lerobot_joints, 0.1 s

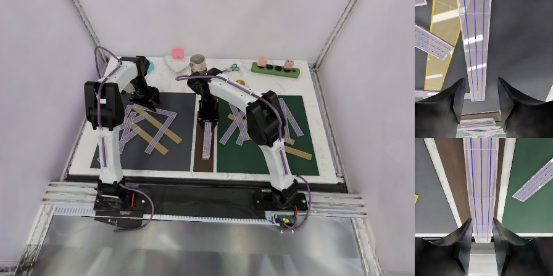R joints 39 125 109 -74 1 44, 289 -28 79, 0 1 -100, -5 -100 -1, 27. L joints -6 132 111 -68 0 -80, 439 223 35, 1 0 -100, 96 -27 1, 44. Camera -199 -35 866, 49 1 -87, 1 -100 -1
{"right_j1.pos": 39.5, "right_j2.pos": 124.9, "right_j3.pos": 108.9, "right_j4.pos": -74.1, "right_j5.pos": 0.7, "right_j6.pos": 43.6, "right_grip.pos": 32, "left_j1.pos": -6.2, "left_j2.pos": 131.8, "left_j3.pos": 110.7, "left_j4.pos": -67.8, "left_j5.pos": -0.3, "left_j6.pos": -80.1, "left_grip.pos": 51}

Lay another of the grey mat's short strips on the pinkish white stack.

{"right_j1.pos": 39.6, "right_j2.pos": 127.3, "right_j3.pos": 105.3, "right_j4.pos": -69.4, "right_j5.pos": 0.9, "right_j6.pos": 44.1, "right_grip.pos": 24, "left_j1.pos": -6.4, "left_j2.pos": 133.3, "left_j3.pos": 109.0, "left_j4.pos": -66.5, "left_j5.pos": -0.6, "left_j6.pos": -79.8, "left_grip.pos": 53}
